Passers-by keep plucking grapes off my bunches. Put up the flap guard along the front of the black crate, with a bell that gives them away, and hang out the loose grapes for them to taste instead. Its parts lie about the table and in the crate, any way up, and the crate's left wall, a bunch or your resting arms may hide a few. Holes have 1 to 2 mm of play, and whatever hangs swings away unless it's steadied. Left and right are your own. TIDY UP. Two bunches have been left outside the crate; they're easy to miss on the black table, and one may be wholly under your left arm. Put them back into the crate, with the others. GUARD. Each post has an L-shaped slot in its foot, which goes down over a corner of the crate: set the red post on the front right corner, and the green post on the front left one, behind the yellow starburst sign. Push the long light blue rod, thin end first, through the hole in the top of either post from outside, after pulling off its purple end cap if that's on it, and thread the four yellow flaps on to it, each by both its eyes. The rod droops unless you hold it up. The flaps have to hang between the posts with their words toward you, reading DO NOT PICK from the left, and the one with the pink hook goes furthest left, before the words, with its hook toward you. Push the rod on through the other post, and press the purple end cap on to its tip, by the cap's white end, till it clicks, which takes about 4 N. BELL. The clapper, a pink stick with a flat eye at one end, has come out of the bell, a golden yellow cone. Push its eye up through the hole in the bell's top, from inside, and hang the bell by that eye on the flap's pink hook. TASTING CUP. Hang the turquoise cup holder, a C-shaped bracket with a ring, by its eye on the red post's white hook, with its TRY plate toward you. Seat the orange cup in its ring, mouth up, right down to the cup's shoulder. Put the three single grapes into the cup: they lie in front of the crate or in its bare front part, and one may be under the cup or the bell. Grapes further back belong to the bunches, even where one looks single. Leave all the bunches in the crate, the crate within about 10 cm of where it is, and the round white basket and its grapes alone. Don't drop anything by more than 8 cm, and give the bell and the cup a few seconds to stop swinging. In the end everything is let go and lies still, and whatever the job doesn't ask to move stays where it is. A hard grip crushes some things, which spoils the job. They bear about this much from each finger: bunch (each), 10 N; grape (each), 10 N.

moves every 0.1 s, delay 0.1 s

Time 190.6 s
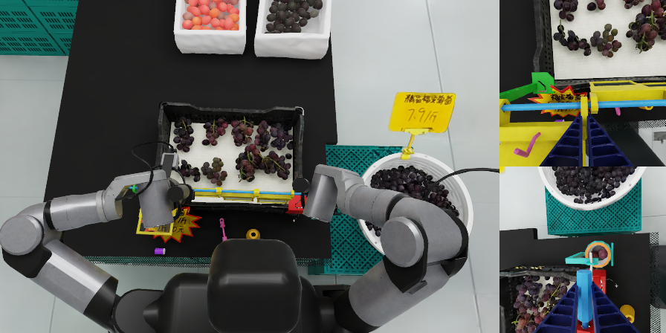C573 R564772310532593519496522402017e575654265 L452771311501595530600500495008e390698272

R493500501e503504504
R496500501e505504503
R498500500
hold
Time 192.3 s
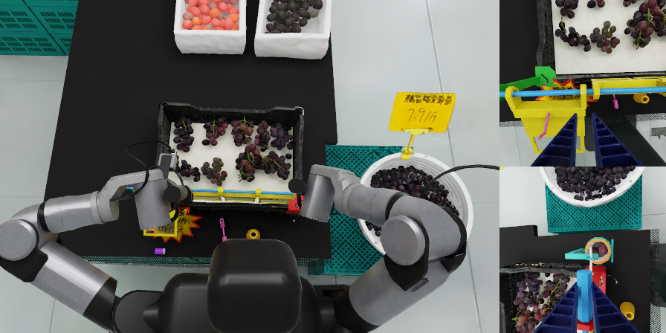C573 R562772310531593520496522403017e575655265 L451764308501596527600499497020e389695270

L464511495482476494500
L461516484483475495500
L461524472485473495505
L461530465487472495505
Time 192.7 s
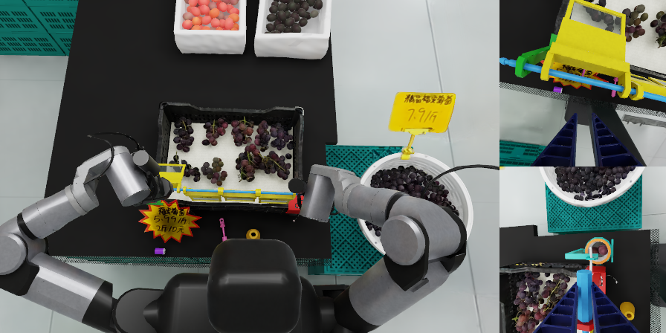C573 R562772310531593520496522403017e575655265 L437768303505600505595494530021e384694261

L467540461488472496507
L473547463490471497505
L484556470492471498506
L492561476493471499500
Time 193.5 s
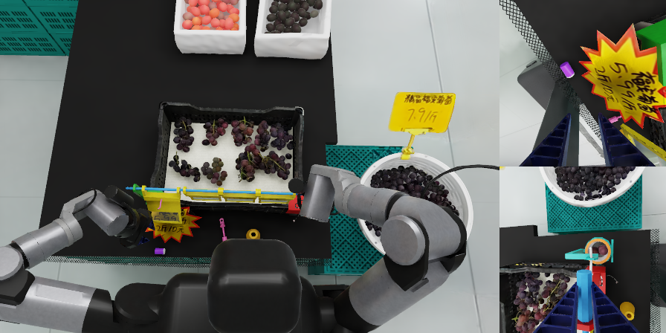C573 R562772310531593520496522402017e575655265 L424810283516599494538500592035e377700249

L485558472498472497500e495526489
L485555479499476496500e496531489
L490532489499486498500
L496510495499496500500
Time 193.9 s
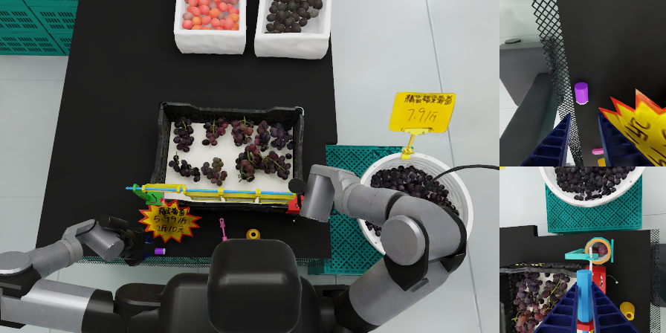C573 R562772310531593520496522402017e575655265 L419832274521598499503500600035e376709246

hold
hold
hold
hold
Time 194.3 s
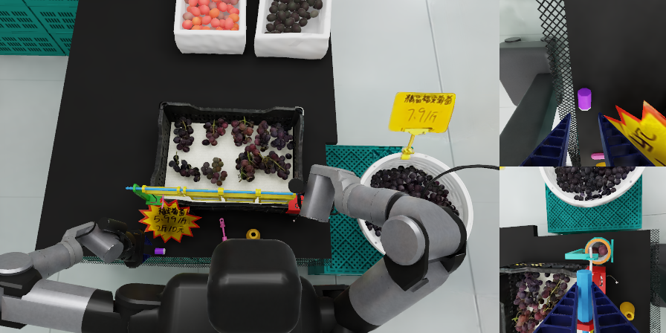C573 R562772310531593520496522402017e575655265 L419833273521598499501501600035e376711245

hold
hold
hold
hold
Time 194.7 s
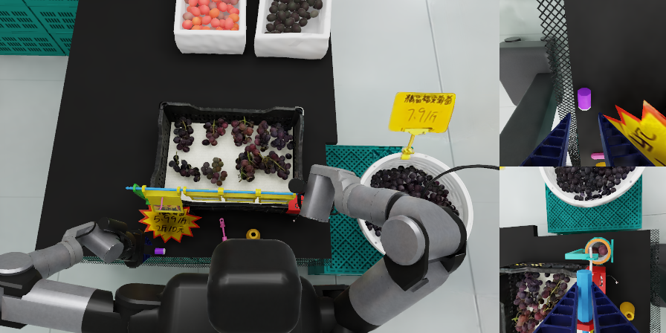C573 R562772310531593520496522402017e575655265 L419833273521598499501501600035e376711246

L502511500
L504519500
L503518499
L501515500
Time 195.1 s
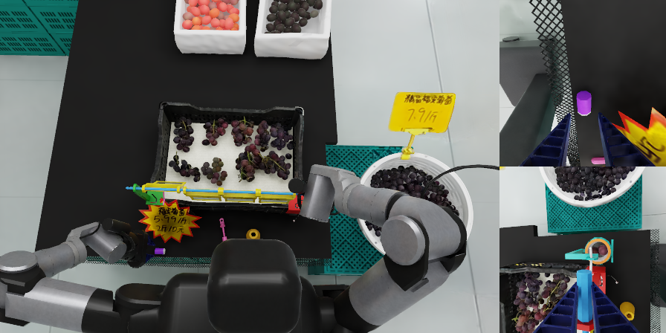C573 R562772310531593520496522402017e575655265 L420838274522598499502501600035e376715246

L501514500
L501512499
L500508499
L500506499
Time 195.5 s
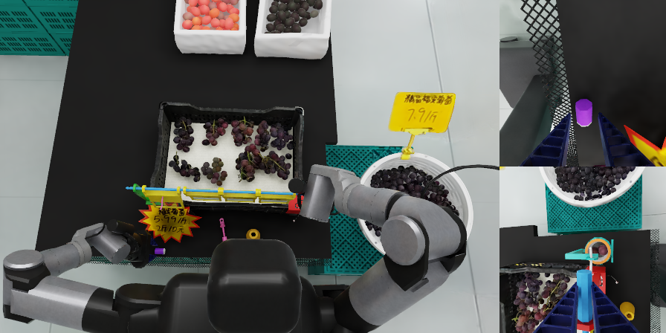C573 R562772310531593520496522402017e575655265 L421843274522598499501501600035e377720247

L500506500
L500507499
L500507499
L500506499
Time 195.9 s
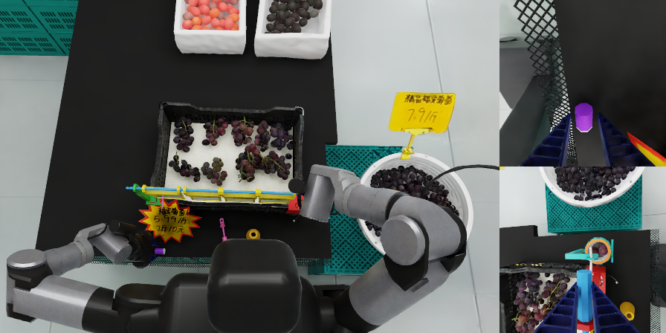C573 R562772310531593520496522402017e575655265 L422845273522598499501501600035e377722248

L499504500
L499503500
L499502499500499500473
L499501499500499500473
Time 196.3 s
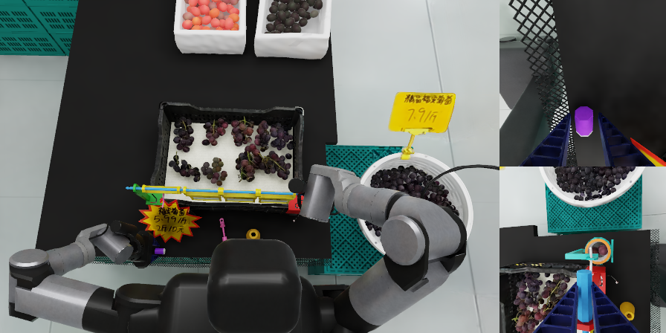C573 R562772310531593520496522402017e575655265 L422847274522598499501501600030e378723248

L498501499500500500485
L498501500500500500489
L498501500500500500489
L498501500500500501489
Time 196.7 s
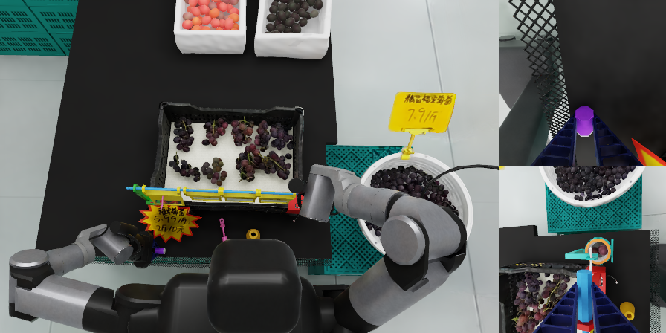C573 R562772310531593520496522402017e575655265 L422847273522598499501501600020e378723248

L498501500
L498501500
L498501500
L498501500
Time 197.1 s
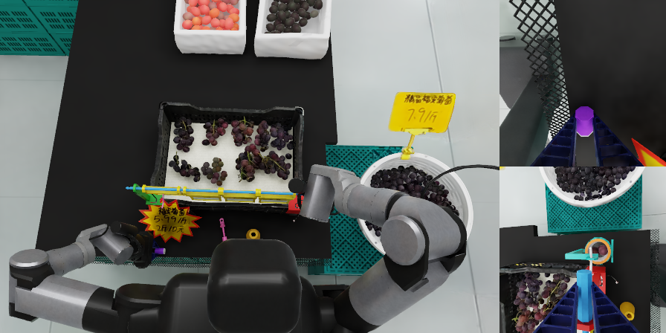C573 R562772310531593520496522402017e575655265 L422847273522598499500500600020e378723248

L498501500
L498501500
L498501500
L498501500
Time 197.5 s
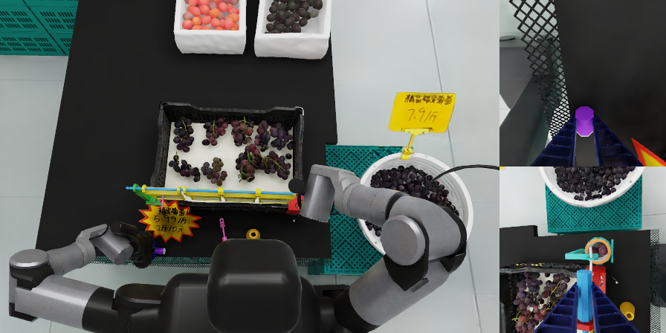C573 R562772310531593520496522402017e575655265 L422847273522598499500500600020e378723248

L498501500
L498501500
L498501500
L498501500
L498501500
L498486500
L498471500
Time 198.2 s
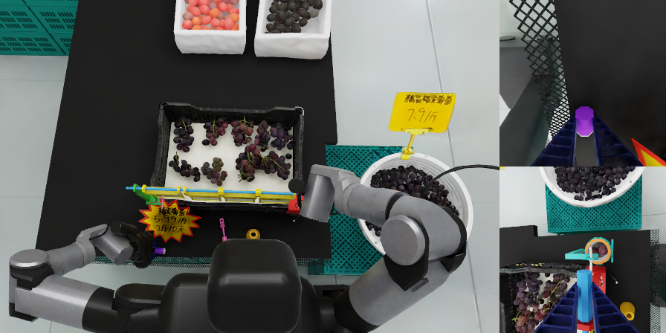C573 R562772310531593520496522402017e575655265 L422846273522598499500501600020e378722248

L522464501499502493490
L546464499498504485490
L560469501501503480490
L563473504503501478490
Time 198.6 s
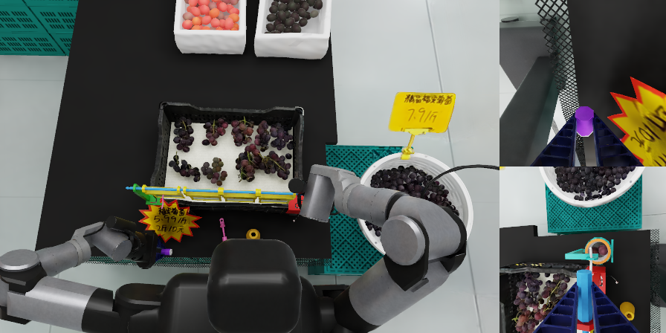C573 R562772310531593520496522402017e575655265 L434833272535594496504502600020e376716247

L552479511511496479490
L539483521518491481490
L513486526522487488490
L495487531525484494490e497517446
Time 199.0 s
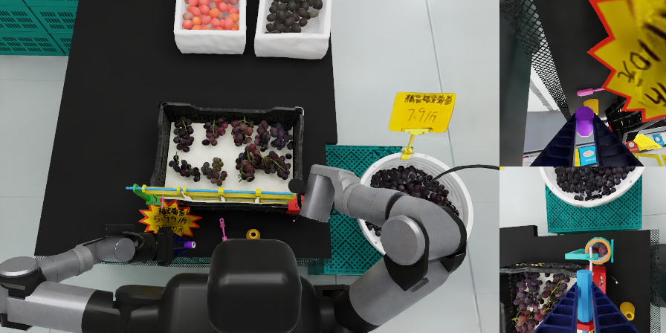C573 R562772310531593520496522402017e575655265 L453824279560578517495482598020e376719241

L479479528524484499490
L481482516514489501490
L474477517516487503490
L461471513517489503490
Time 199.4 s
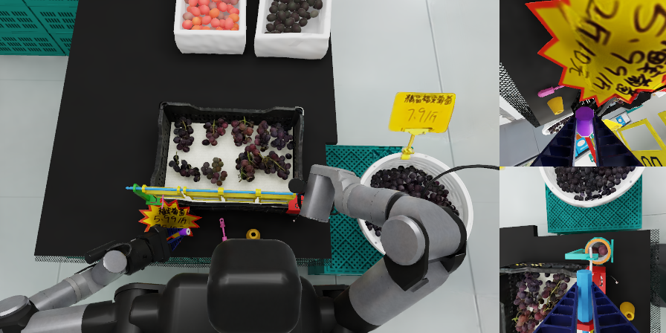C573 R562772310531593520496522402017e575655265 L448816289555567549478455586020e376723219

L465482502509492502490
L454483500509493504490e531509443
L444480504512496506490
L428481509514497509490
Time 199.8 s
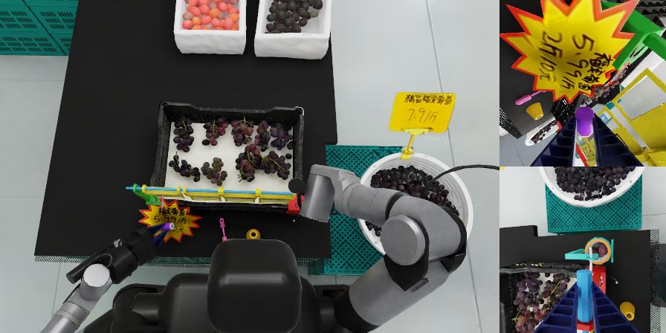C573 R562772310531593520496522402017e575655265 L433807291548559565472439575020e386728195

L439471524518499511490
L449462534521499513490
L465452539522499514490
L473448540522499514490
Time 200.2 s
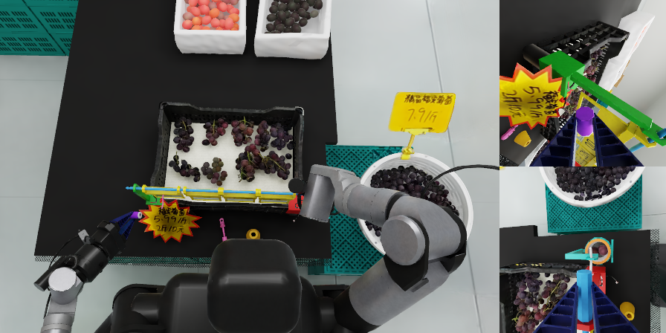C573 R562772310531593520496522402017e575655265 L410794301538546580483418555020e395736187

L484454533519499511490e508520505
L490462525515499508490e508519505
L494469519512499507490
L495472517511499506490
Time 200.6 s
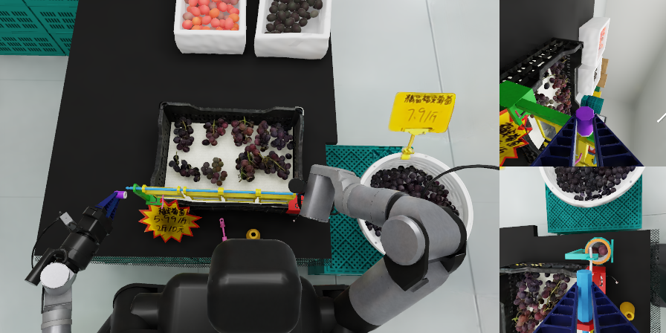C573 R562772310531593520496522402017e575655265 L403778313530531590496406534020e397743188

L497484510507500503490
L499494504
hold
hold
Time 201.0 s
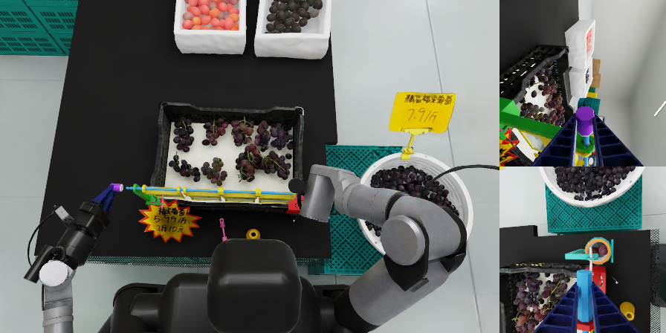C573 R562772310531593520496522402017e575655265 L402773316529525592499403526020e398745190

hold
L503498500
L507499499500499500490
L509500499
L511501498
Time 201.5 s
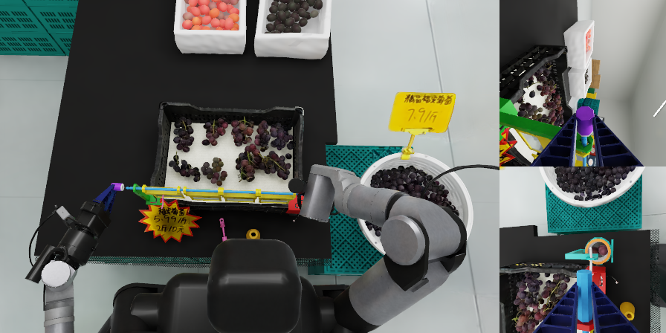C573 R562772310531593520496522402017e575655265 L404772316528524593499403526020e399745189

L510500499
L510501499
L509501499
L509500499
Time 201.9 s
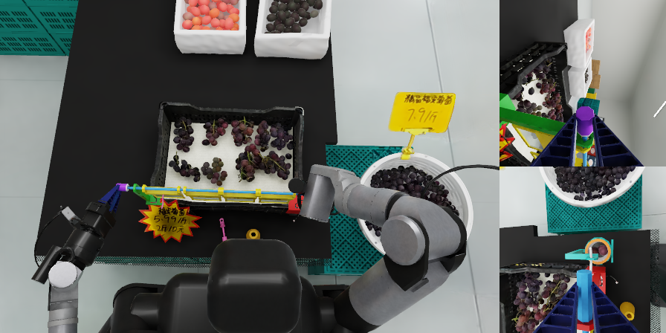C573 R562772310531593520496522402017e575655265 L407772316528524593499403526020e399744188

L507500499
L507500499
L508501499
L510501499
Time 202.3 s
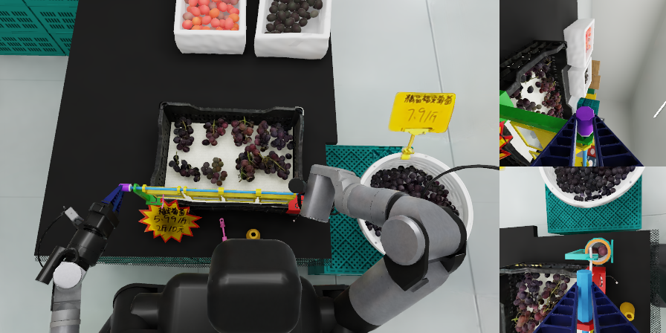C573 R562772310532593520496522402017e575655265 L409772316527524593499403525020e399744187

L509501499
L505500499
hold
hold
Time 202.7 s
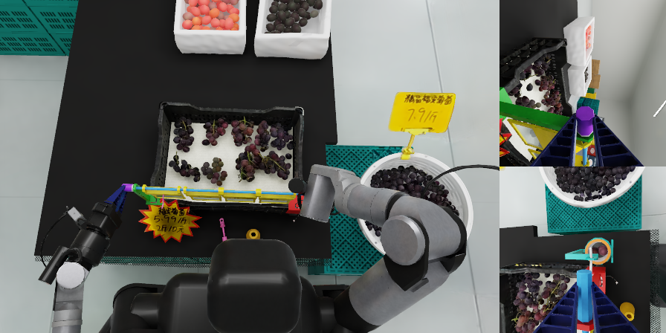C573 R562772310531593520496522402017e575655265 L411772316528524593499403526020e399743187

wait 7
R500500500500500500518 L501500500500500500514
R500500500500500500518 L501500500500500500514
R500500500500500500515 L501500500500500500511
L498501500
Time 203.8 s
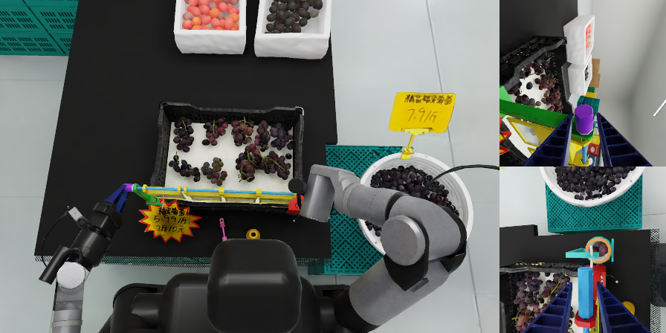C573 R562772310531593520496522403032e575655265 L412772316529524593499403526032e399743187

L498501500
L498501501
hold
R497489498 L495496485
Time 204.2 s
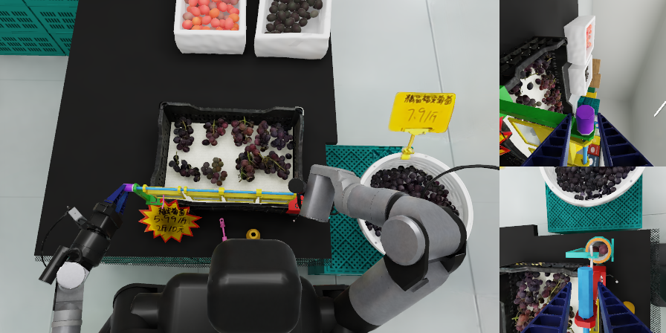C573 R562772310531593520496522403033e576654264 L412772316528525593499403526033e401743185

R494479496 L490491469
R490474497 L498508459495507504500
R490474497 L510526458491514509500
R493484499 L519541463488519512500
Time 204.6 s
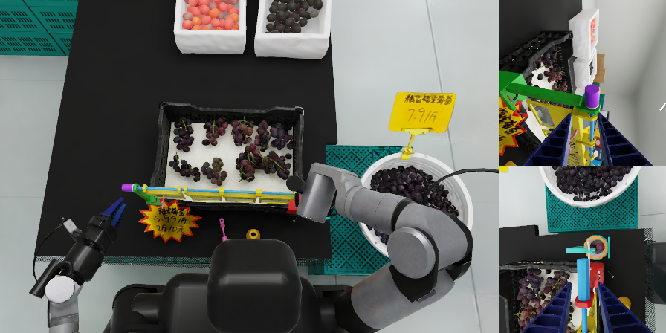C573 R560764308532593519496521402033e577653261 L412774303534530589506405530033e404740181

R497494501 L525548468487521514500
L533551474485521513500
L538551478483519512500e472487520
L542548479481518511494e467487530
